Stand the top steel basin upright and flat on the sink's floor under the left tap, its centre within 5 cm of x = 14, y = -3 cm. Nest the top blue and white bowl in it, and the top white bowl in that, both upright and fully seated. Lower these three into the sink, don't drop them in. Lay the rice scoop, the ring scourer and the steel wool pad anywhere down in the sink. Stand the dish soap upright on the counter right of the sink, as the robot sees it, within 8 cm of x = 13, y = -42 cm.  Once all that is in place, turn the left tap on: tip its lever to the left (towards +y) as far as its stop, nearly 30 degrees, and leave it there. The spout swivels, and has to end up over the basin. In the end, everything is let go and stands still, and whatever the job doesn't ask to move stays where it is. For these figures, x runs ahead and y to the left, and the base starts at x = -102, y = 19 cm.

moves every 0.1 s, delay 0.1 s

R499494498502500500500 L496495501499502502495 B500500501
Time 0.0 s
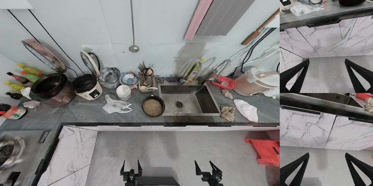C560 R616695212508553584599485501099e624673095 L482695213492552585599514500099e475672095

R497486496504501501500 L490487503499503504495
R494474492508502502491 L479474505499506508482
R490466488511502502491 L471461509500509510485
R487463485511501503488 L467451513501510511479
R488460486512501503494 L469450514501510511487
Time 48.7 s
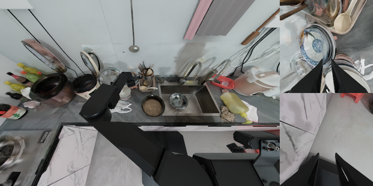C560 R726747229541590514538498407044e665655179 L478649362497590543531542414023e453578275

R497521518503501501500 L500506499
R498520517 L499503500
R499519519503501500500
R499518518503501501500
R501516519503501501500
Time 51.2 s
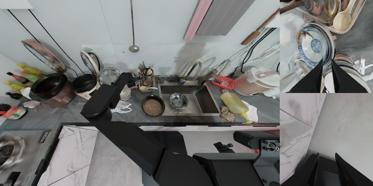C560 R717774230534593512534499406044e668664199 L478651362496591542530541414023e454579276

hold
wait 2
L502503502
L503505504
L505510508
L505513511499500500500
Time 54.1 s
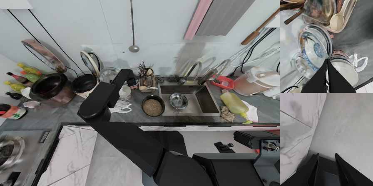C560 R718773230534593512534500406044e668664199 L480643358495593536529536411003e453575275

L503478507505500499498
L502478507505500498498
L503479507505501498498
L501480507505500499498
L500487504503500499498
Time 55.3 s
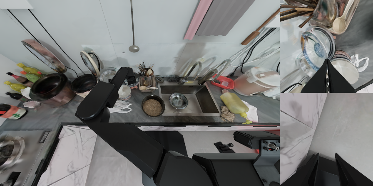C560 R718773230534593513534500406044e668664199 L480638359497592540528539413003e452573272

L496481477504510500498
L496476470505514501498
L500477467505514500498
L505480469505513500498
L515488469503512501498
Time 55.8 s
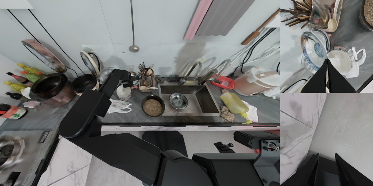C560 R718773230534593512534500406044e668664199 L478629347506589545513545411003e446571259

L520493470502510501498
L526497471501510500498
L528499471501509500498
L532500473499508500498
L535502475498507500498
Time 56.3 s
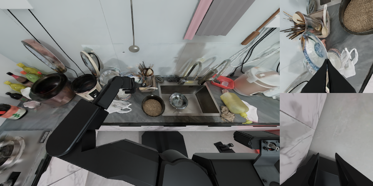C560 R718773230534593513534500406044e668664199 L487626333512588546500547412003e442572249

L526502485499505500498
L527505486497505500498
L532507486496504500498
L530507488496505501498
L537507489495506501498
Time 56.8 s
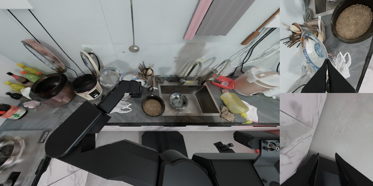C560 R718773230534593513534500406044e668664199 L498626325514589543497544410003e442571249

L540508490495505500498
L536508491496506500498
L537509489495506501498
L538511489494504501498
L536511490495505500498
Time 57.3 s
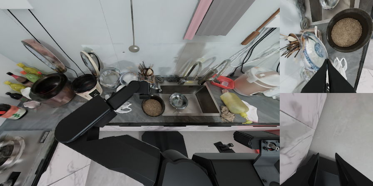C560 R718773230534593513534500406044e668664199 L512628322515591538495539408003e445570258

L536514489495506501498
L536518490494505501498
L534517490495506500498
L534520490495506501498
L536521492496505501498
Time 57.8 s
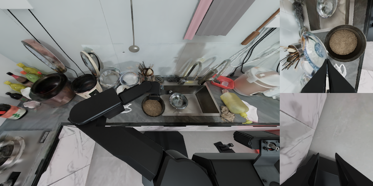C560 R718773230534593513534500406044e668664199 L527630321517592534492536407003e452570270

L533520491496506501498
L534520490496506501498
L534521494497504501498
L531520494497506501498
L531521494497506501498
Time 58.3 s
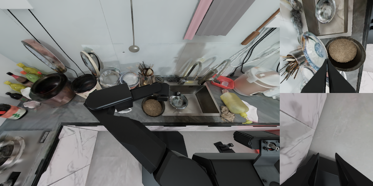C560 R718773230534593513534500406044e668664199 L541635320518593532488534407003e460572283

L533521497498504501498
L530520495498505501498
L530520495498505501498
L532521498498503501498
L529520496497504501498
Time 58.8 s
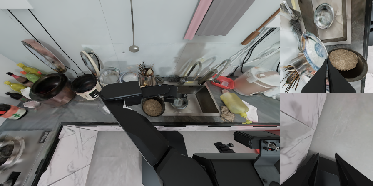C560 R718773230534593513534500406044e668664199 L554640321519593531484534407003e470576293

L531521494497505501498
L532521498499503501498
L529520497498503501498
L531520493497505500498
L533521497498504500498
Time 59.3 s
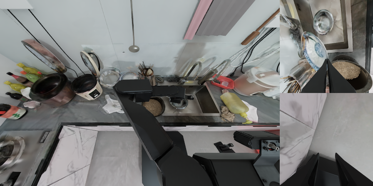C560 R718773230534593513534500406044e668664199 L567645321520593530480534408003e482580303

L530520497498503501498e532510517
L531522495498504501498e533511516
L532523497498504501498
L530520498499503501498
L529526497498504501498
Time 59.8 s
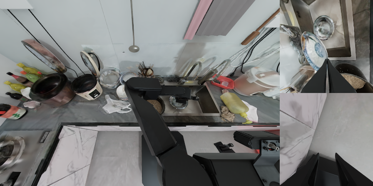C560 R718773230534593513534500406044e668664199 L579650322521593529477534409003e493582309

L529530500498504501498
L524527500498503501498
L524529500498504501498
L524533503499504501498
L519528501
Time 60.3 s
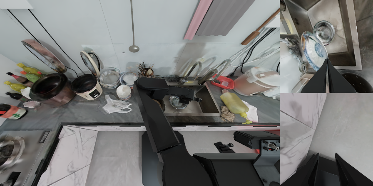C560 R718773230534593512534500406044e668664199 L591659325523593528472534410003e506588313

L518530499498503501498
L520533503499505500498
L523538506498503501498
L522539502498503502498
L521537504499504501498
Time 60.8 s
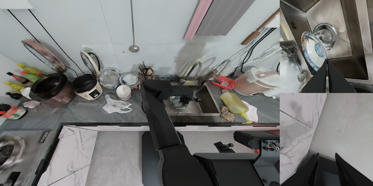C560 R718773230534593513534500406044e668664199 L599671330524593527468534411003e516594314

L521536504498504501498
L519537504499503502498
L518537503499503502498
L516538499498502501498
L515539500499502501498
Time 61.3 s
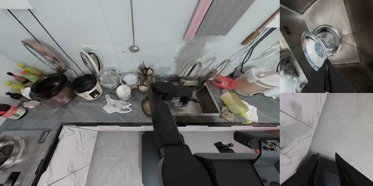C560 R718773230534593513534500406044e668664199 L606684335525593525463533413003e528600314

L512540499
L512540498
L510540497
L509541497
L507539496
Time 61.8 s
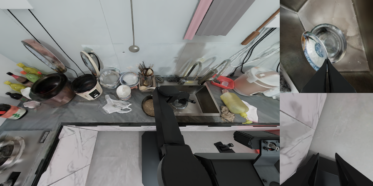C560 R718773230534593513534500406044e668664199 L610699339526593525463533413003e536608312

L507537495e518527489
L507531492e514525490
L509526489
L509520486
L507519483
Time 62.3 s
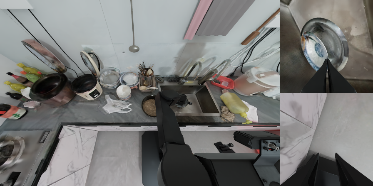C560 R718773230534593513534500406044e668664199 L609711341525594525463533413003e541616309

L505521479
L504523476498503501498
L503522477498502501498
L503519478
L503520476498503501498
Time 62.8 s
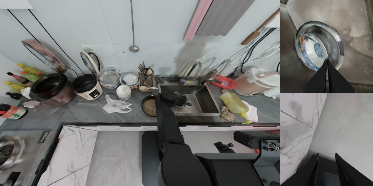C560 R718773230534593513534500406044e668664199 L610715339526593526464535413003e542619308

L502519478498503501498e499518492
L501520477497502501498e499519492
L503520475495501499498
L499521476496501501498
L498522477496501501498
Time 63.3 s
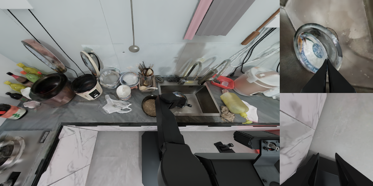C560 R718773230534593513534500406044e668664199 L611717337526592527463536414003e542622307

L498520478496502501498
L498519479496502502498
L498517480497502502498
L498517480497501501498
L498517480497501501498
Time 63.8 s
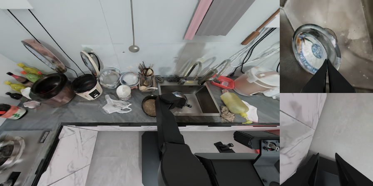C560 R718773230534593513534500406044e668664199 L611718337527593527463536414003e542623306

L498517481497502502498
L498514484497502502498
L499508490
L501503495
L502501498
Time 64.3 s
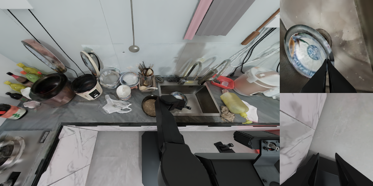C560 R718773230534593513534500406044e668664199 L610722332526594524462533414004e542625305

L502501498
L502501499
hold
L500501499500500500514
L500501500500500500509
L501499500500500499506
L501497504
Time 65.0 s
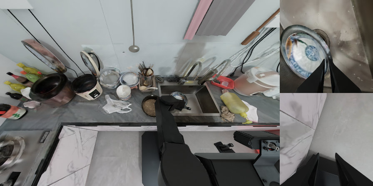C560 R718773230534593513534500406044e668664199 L610723331525594523461532414012e542626305

L501497504
L501497504
L500497503501500500508
L501497503501500500508
L501497503500500500506
L500499502
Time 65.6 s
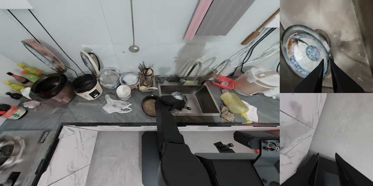C560 R718773230534593513534500406044e668664199 L610723331526594524461532414018e542626305

hold
L499499502
L498491501
L497484499
L497474498
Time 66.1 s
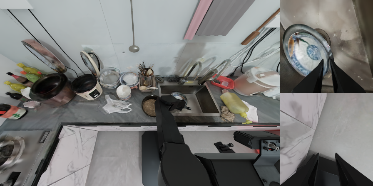C560 R718773230534593513534500406044e668664199 L610721331524594524461532414019e541625306

L494469501
L495459506
L498453506
L498449506501500498500
L496449506e475478508
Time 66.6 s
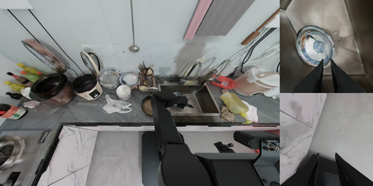C560 R718773230534593513534500406044e668664199 L608705331524594524461532413019e532617310

L489454503501499498500e471481506
L485458502500497498500
L477462500500498499500
L475464501501497498500
L470468499500497499500
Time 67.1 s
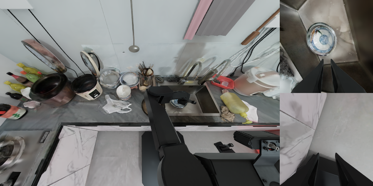C560 R718773230534593513534500406044e668664199 L600685333523594525464532412019e519607312

L468470498500497499500
L466468499501496499500
L465467497501495499500
L462467498501495499500
L462466497501496499500
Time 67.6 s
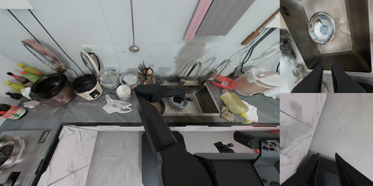C560 R718773230534593513534500406044e668664199 L583672332520594527472532410019e501600310

L459468500501495499500
L459469500501494499500
L461475501501494500500
L465478502501495499500
L473483501501496499500
